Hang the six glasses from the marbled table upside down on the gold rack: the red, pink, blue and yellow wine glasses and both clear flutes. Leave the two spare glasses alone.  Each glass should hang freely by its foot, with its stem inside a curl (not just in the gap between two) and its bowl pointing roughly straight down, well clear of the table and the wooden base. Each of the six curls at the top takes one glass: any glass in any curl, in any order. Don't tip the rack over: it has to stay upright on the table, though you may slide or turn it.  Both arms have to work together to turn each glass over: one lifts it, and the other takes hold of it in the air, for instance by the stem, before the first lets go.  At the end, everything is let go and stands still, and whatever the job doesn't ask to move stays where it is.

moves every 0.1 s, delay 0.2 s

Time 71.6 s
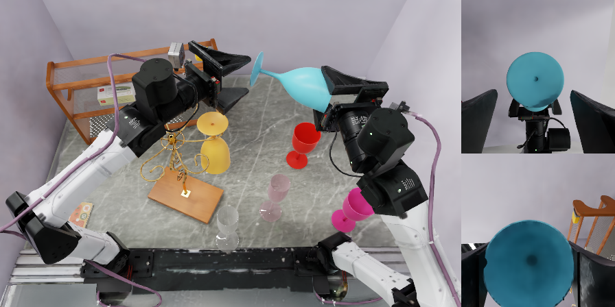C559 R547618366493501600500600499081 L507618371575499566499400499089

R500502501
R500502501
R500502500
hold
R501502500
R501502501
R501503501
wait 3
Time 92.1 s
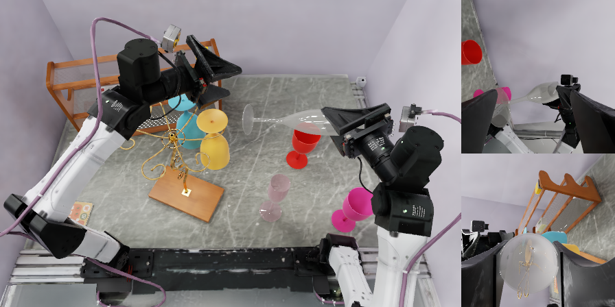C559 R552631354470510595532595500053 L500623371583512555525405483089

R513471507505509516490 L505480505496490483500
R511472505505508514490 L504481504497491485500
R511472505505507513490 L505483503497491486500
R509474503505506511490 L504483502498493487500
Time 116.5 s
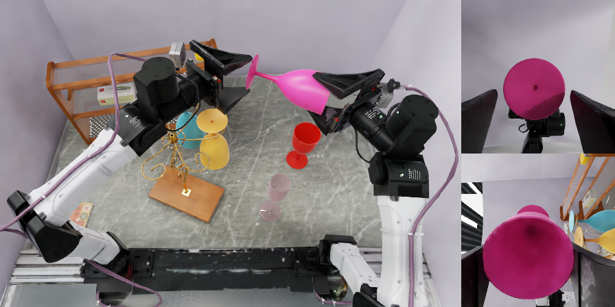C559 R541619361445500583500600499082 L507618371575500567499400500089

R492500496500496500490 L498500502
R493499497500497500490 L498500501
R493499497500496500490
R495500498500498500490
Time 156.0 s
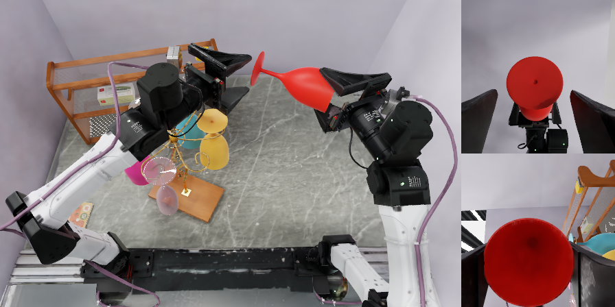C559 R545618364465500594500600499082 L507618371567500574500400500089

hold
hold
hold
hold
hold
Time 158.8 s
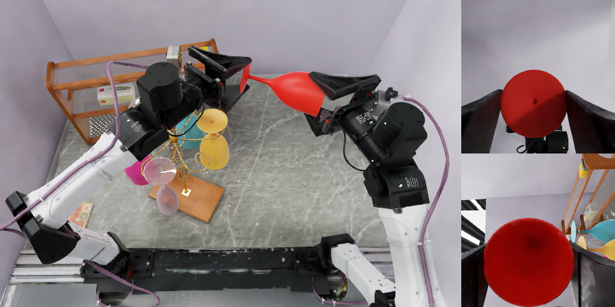C559 R539619361458500591498600499082 L507618371567500574500400500075

R499500500500499500514
R499500500499499500509
R500500500499499500508
hold
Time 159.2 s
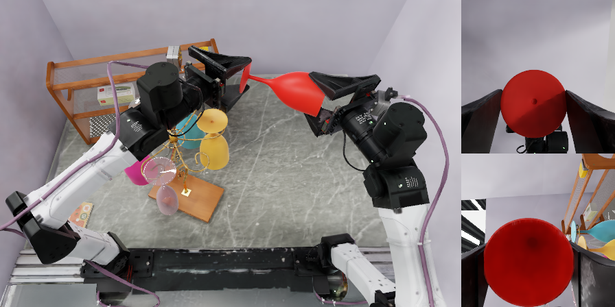C559 R539619361457500591498600499085 L507618372567500574500400500075

R506503497499499499500
R513507495498499499500
R519507493
R522509492497500499500
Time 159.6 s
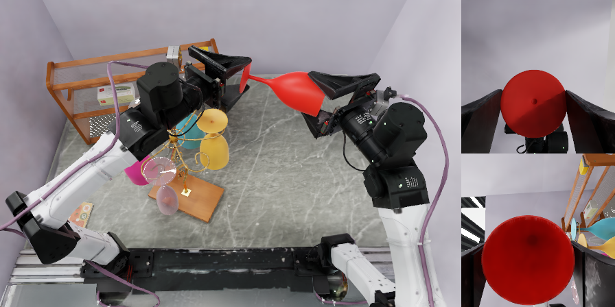C559 R540619361456500590498600499089 L507618372567500574500400500075

R519506488498498499500 L491494498503500504490
R516505487498496499500 L482489496506501508490
R515504486498496499500 L475487492510502514490
R513503485498495499500 L468483487513502519490
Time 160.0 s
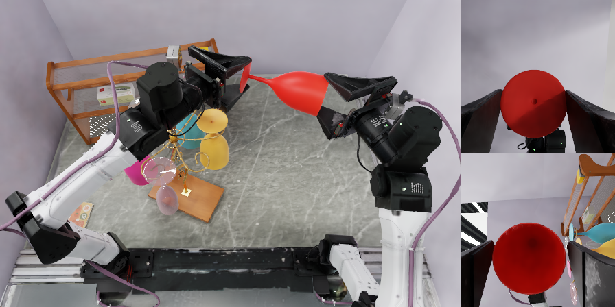C559 R547619360459500591498600499089 L506618372567500574501400500075

R511501483499495499500 L471486480515504522490
R510499480499495499500 L477493474515505525490
R508498478499495499500 L487505474513506527490
R507498477499495499500 L494516476512506530490
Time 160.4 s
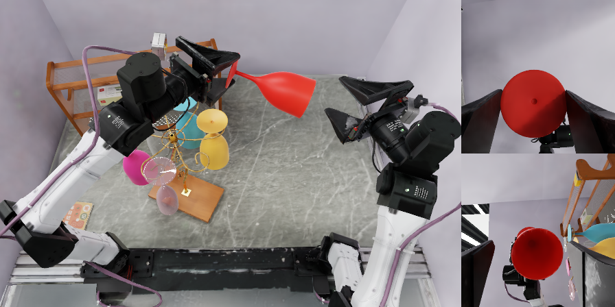C559 R554619358460500592498600499089 L499613370567501574513401489075

R504497476499495499500 L501522478511507531490
R502496476500495499500 L505525478511507531490
R497496480500495499500 L507525477511508531490
R494497486500495499500 L508527480511507531490
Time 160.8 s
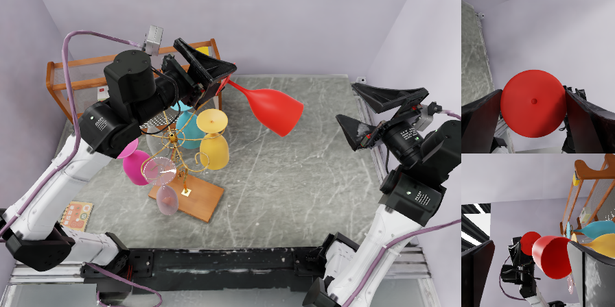C559 R559618352460500592498600499089 L497615364571509570536410475075

R493498491499496500500 L507529483511506531490
R495498494 L505529484511506530490
R497498495 L504528484512506529490
R498498496 L502526485512506529490
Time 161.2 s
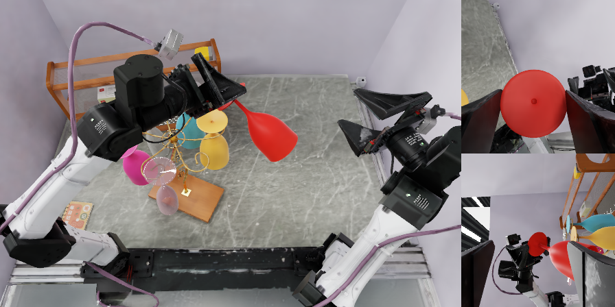C559 R558618349456500590498600499089 L501620357573519565553424462075

R499498497 L502524485512506528490
L502524485512506528490
L500525486512506528490
L499526487513506529490
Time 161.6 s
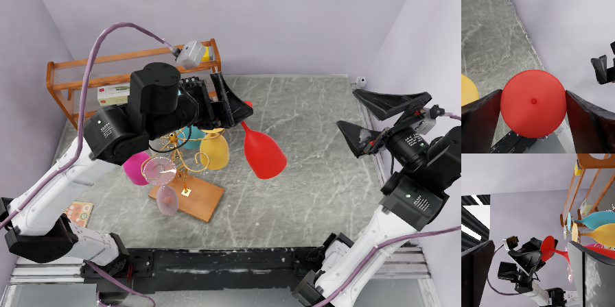C559 R557617348456500590498600499089 L503625352573527562563440452075

L496526488513506529490
L494525489513506529490
L491525490513506529490
L489523492512506528490
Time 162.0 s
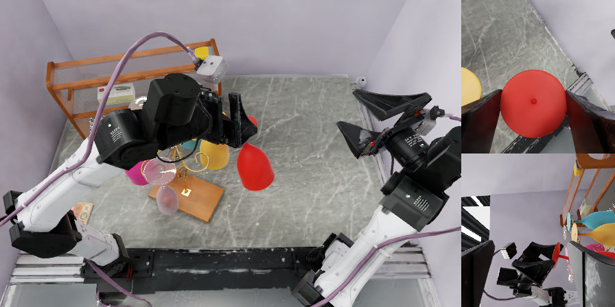C559 R558617348456501590498600498089 L505631347571536560570460441075

L489519495510504524490
L488516497509503521490
L488514498508503519490
L487513497507503518490
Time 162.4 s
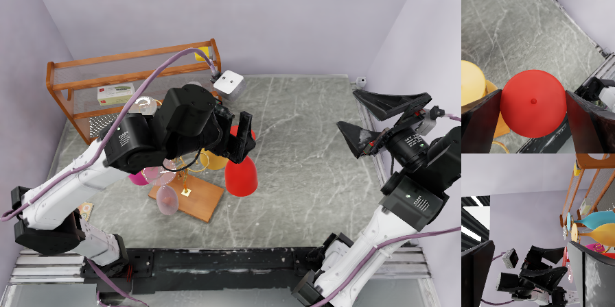C559 R558617348456501590498600498089 L504636344567545560572481433075

L488512497506503517490
L489512497506503516490
L489512497506503517490
L490511498506503515490
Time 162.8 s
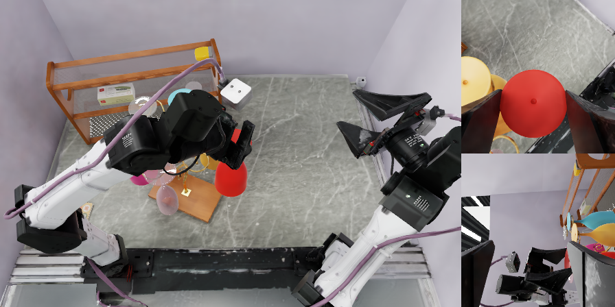C559 R558617348456501590498600498089 L503639343563549560572493431075

L491508499504502512490
L492506500503501509490
L492505500502500507490
L493504500502500507490
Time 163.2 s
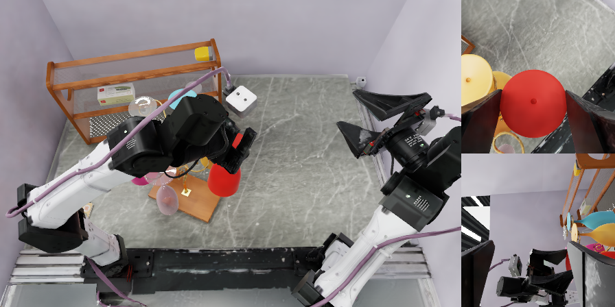C559 R558617348456501590498600498089 L502641343561552560570501429075

L493504500502500506490
L494503499502500506490
L496502499501500504490
L498501499
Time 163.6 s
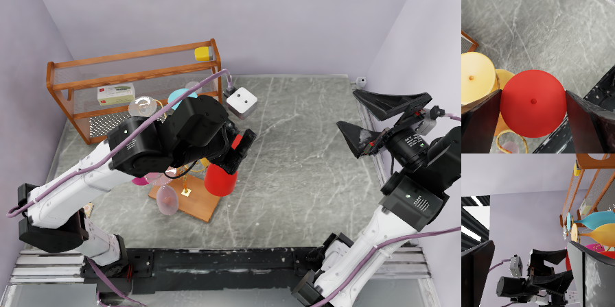C559 R558617348456500590498600498089 L501642343559553561570504429075

hold
hold
hold
hold
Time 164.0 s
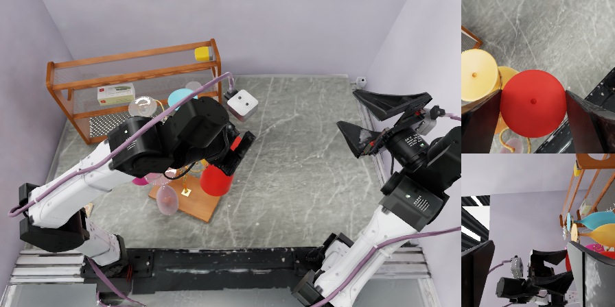C559 R558617348456500590498600499089 L500642343557555561570507429075

hold
L495500504498498496490
L490500508495496492490
L484500511495494491490
L480498511494493489490
L481494509495493487490
L483494508495494487490
